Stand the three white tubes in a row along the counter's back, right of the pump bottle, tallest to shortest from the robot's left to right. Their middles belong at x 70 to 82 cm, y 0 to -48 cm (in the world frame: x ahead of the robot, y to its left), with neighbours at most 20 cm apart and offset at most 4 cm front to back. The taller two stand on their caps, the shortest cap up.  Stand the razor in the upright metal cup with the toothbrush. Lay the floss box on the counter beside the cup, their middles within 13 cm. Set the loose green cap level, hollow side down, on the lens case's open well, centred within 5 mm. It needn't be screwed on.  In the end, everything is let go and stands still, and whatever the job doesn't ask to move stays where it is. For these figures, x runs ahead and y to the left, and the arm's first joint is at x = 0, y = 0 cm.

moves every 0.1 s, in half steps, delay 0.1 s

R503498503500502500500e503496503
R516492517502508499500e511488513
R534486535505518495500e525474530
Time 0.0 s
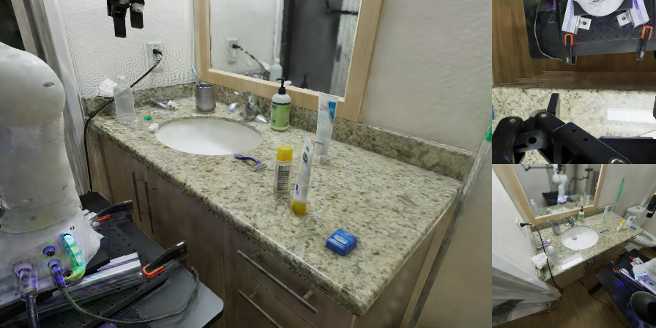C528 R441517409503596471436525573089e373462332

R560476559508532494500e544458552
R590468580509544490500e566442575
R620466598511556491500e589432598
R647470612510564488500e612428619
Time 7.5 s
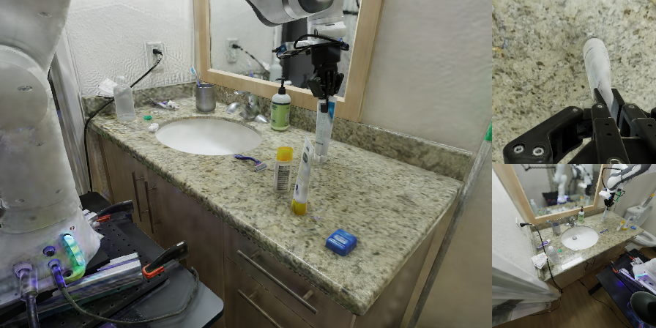C528 R554564450511598487576500565011e450466393

R502468501
R502454501
R500444500
R497454497
R493468496
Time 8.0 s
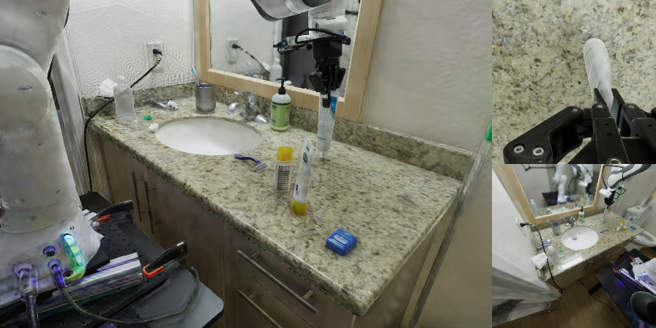C528 R555558451512598487576499565011e450466393

R492482498
R492490498
R492492498
R492492498
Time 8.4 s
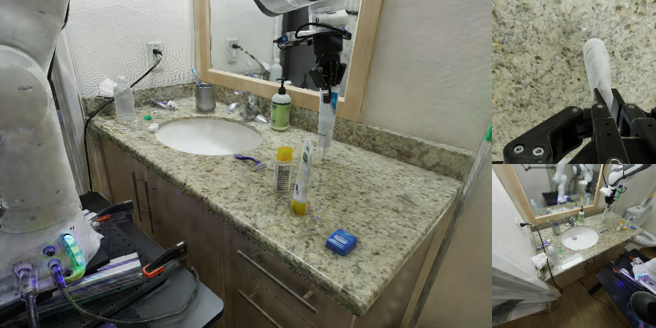C528 R555557450512598487576499565011e449465393

R494492498
R498492501
R499494502
hold
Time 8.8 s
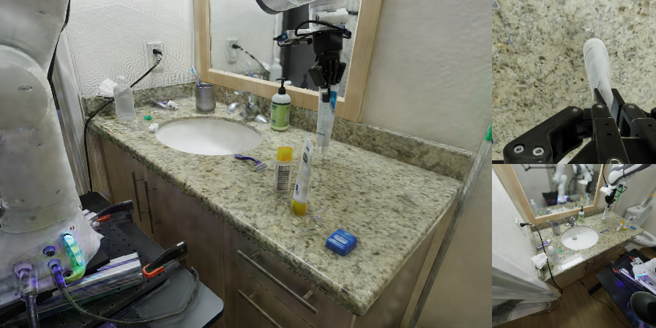C528 R554556450511599487577500564011e449465393

hold
hold
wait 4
R500500506500492500490
R501498517500486500490
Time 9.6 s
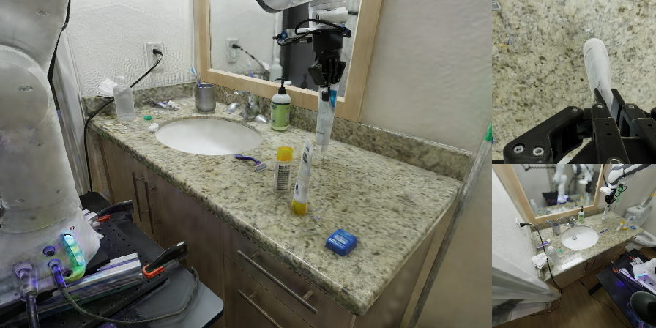C528 R554556451511599487576501565011e449465393

R500494535500474500490
R502490552501464498490
R502490565501454498490
R506492573501450498490
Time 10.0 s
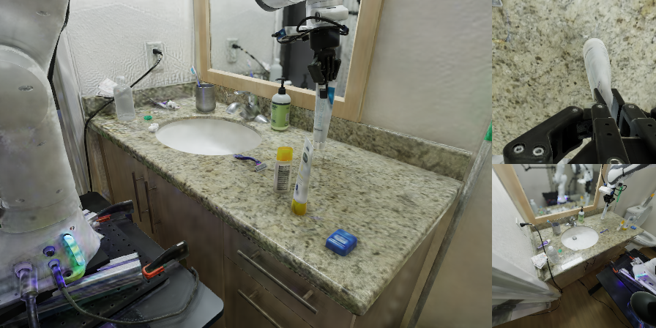C528 R552554456512599488565501576011e449466394

R510496574501448498490
R514498575501446496490
R518502576501446496490
R520506576501446496490
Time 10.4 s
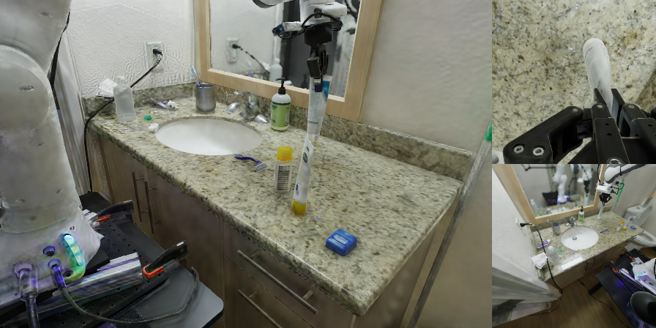C528 R551553467513599492542501591011e450467396

R522512577502446494490
R522516577502444494490
R522522569502448494490
R524526561502450494490
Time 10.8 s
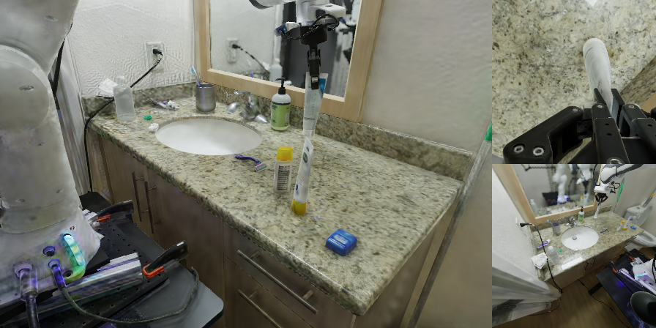C528 R550554477514599497515501599011e452470399

R525520543502466492490
R526522532502478492490
R526522524502486492490
R525524522502488492490
